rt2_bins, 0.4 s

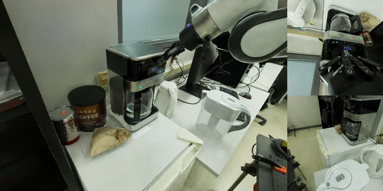R 677 55 469, 67 5 -74, -8 100 0, 0. Camera 436 523 645, 46 -70 -55, -81 -59 8

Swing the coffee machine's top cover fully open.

0 134 127 151 128 128 128 255
